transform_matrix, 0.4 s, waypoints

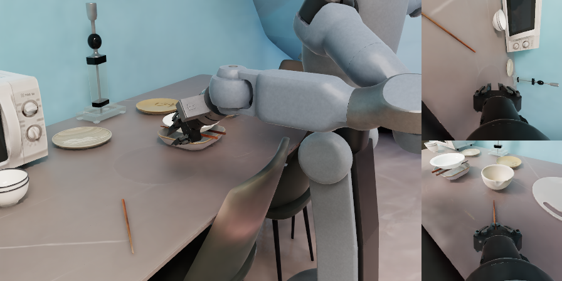R 394 -410 16, 43 39 -81, 67 -74 0, 6. L 322 357 145, 77 -20 -61, 59 -16 80, 25. Camera -386 1129 541, 56 -75 -36, -80 -60 0
right matrix: 0.605 0.669 0.432 0.394 0.540 -0.744 0.393 -0.410 0.584 -0.005 -0.811 0.016; gripper: 0.006
left matrix: 0.255 0.586 0.769 0.322 0.967 -0.156 -0.202 0.357 0.002 0.795 -0.606 0.145; gripper: 0.025

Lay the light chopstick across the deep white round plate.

right matrix: 0.597 0.671 0.439 0.400 0.541 -0.741 0.398 -0.401 0.592 0.000 -0.806 0.091; gripper: 0.000
left matrix: 0.255 0.585 0.770 0.322 0.967 -0.156 -0.202 0.357 0.002 0.796 -0.605 0.145; gripper: 0.026
